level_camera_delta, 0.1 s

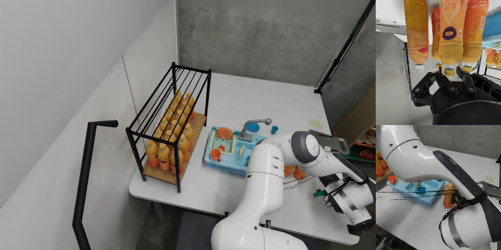R 650 955 598, -17 14 98, -99 0 -17, 52. Camera 1152, 0 76 65, 100 0 0

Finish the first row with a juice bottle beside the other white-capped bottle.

R500498498500500500501
